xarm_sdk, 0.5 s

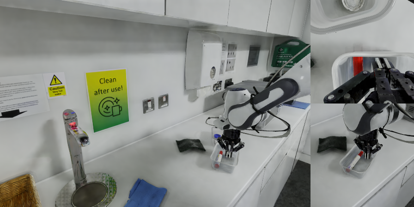R 511 -96 16, 2 -5 -100, -92 -38 0, 7. Camera 143 647 523, 76 -58 -30, -61 -79 -1
arm.set_servo_cartesian([511.0, -95.7, 16.2, 180.0, -3.0, -67.5])
arm.set_gripper_position(72)

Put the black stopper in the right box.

arm.set_servo_cartesian([543.0, -114.1, 106.1, 179.9, -3.2, -74.5])
arm.set_gripper_position(0)
